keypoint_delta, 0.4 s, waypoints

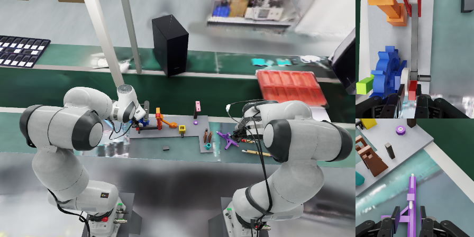R 379 1085 561, -38 87 33, 63 -2 78, 36. L -228 1061 615, 2 100 3, 4 3 -100, 22. Camera 1185, 2 85 53, 100 -2 0

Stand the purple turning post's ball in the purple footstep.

R500500500503500504497500497 L500499497499500496499500505
